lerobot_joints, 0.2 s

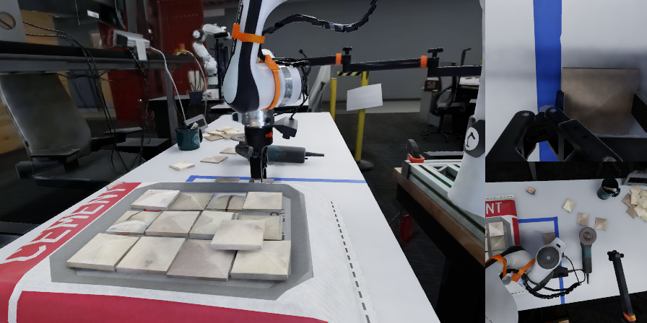R joints -10 33 -13 -134 28 165 -48, 430 -226 6, 0 0 -100, 0 100 0, 70. Camera 307 488 310, 22 -92 -31, -97 -22 -6
{"j1.pos": -10.0, "j2.pos": 33.2, "j3.pos": -13.2, "j4.pos": -134.4, "j5.pos": 27.7, "j6.pos": 165.5, "j7.pos": -48.5, "grip.pos": 79}

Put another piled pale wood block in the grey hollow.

{"j1.pos": -7.2, "j2.pos": 29.1, "j3.pos": -16.1, "j4.pos": -136.4, "j5.pos": 25.7, "j6.pos": 163.1, "j7.pos": -46.4, "grip.pos": 54}
